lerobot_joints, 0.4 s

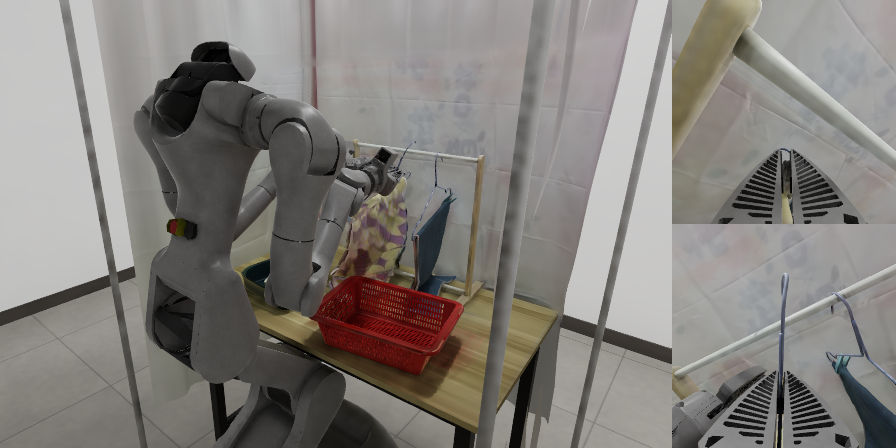R joints -81 4 -22 -134 23 -33 -24, 614 -21 389, 98 19 -10, 12 -89 -45, 5. L joints 65 -3 6 -116 -42 36 18, 715 62 368, 95 -27 -13, -14 -78 61, 10. Camera -587 -772 734, 72 60 -34, 64 -77 0
{"right_j1.pos": -80.8, "right_j2.pos": 4.4, "right_j3.pos": -21.6, "right_j4.pos": -133.5, "right_j5.pos": 23.3, "right_j6.pos": -33.5, "right_j7.pos": -24.1, "right_grip.pos": 4, "left_j1.pos": 65.4, "left_j2.pos": -3.4, "left_j3.pos": 5.6, "left_j4.pos": -115.6, "left_j5.pos": -42.3, "left_j6.pos": 36.0, "left_j7.pos": 17.6, "left_grip.pos": 8}

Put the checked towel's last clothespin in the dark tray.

{"right_j1.pos": -80.8, "right_j2.pos": 4.4, "right_j3.pos": -21.6, "right_j4.pos": -133.5, "right_j5.pos": 23.3, "right_j6.pos": -33.5, "right_j7.pos": -24.2, "right_grip.pos": 0, "left_j1.pos": 67.4, "left_j2.pos": -2.8, "left_j3.pos": 4.1, "left_j4.pos": -120.3, "left_j5.pos": -44.1, "left_j6.pos": 39.1, "left_j7.pos": 19.0, "left_grip.pos": 2}
